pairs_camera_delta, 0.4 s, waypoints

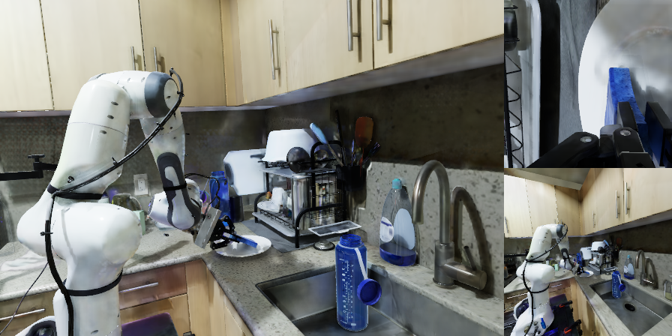R -57 264 1181, 79 42 44, -40 90 -14, 10. Camera 460, -6 -99 -12

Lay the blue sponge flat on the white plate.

position x=+0 y=-1 z=-1 rotation rx=+0.4 ry=-0.1 rz=-0.7 grip=-10
